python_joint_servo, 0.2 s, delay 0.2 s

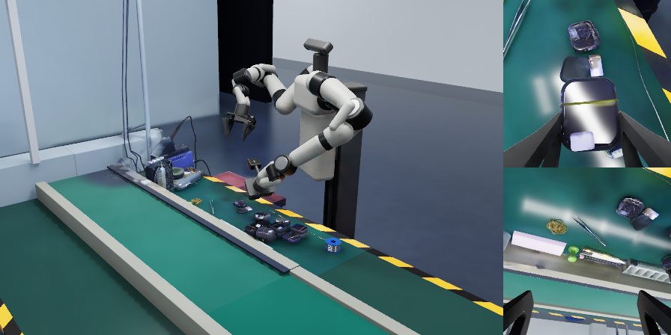R joints 47 107 97 -148 -26 -65 -35, 300 -125 255, 36 24 -90, -63 78 -4, 79. L joints -33 81 -63 -118 23 -5 -43, 314 147 104, 0 -72 -70, -100 -2 2, 43. Camera 900 1768 842, -31 -89 -34, -94 33 0
right.servo_j([0.819, 1.873, 1.698, -2.576, -0.458, -1.130, -0.614])
right.gripper.move(0.079)
left.servo_j([-0.576, 1.408, -1.092, -2.056, 0.394, -0.091, -0.747])
left.gripper.move(0.043)

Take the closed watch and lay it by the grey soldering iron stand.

right.servo_j([0.896, 2.231, 1.649, -2.516, -0.766, -1.014, -0.342])
right.gripper.move(0.074)
left.servo_j([-0.617, 1.257, -1.078, -2.084, 0.328, 0.010, -0.820])
left.gripper.move(0.000)
